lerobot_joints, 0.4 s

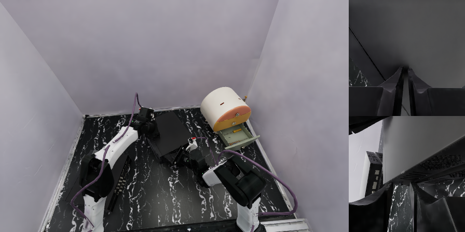R joints 31 110 37 59 -12 60, 363 -9 77, 71 67 -23, 16 -48 -86, 26. L joints -26 128 113 -39 2 -32, 483 46 108, 53 -28 -80, 1 -94 34, 8. Camera -48 -33 873, 65 -2 -76, -7 -100 -3
{"right_j1.pos": 30.8, "right_j2.pos": 109.9, "right_j3.pos": 36.9, "right_j4.pos": 59.1, "right_j5.pos": -11.7, "right_j6.pos": 60.4, "right_grip.pos": 29, "left_j1.pos": -25.7, "left_j2.pos": 127.5, "left_j3.pos": 112.9, "left_j4.pos": -39.4, "left_j5.pos": 1.5, "left_j6.pos": -32.2, "left_grip.pos": 9}

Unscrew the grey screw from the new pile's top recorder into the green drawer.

{"right_j1.pos": 31.4, "right_j2.pos": 109.2, "right_j3.pos": 36.8, "right_j4.pos": 58.4, "right_j5.pos": -10.4, "right_j6.pos": 60.9, "right_grip.pos": 30, "left_j1.pos": -25.8, "left_j2.pos": 128.1, "left_j3.pos": 113.3, "left_j4.pos": -40.8, "left_j5.pos": 1.7, "left_j6.pos": -32.4, "left_grip.pos": 8}
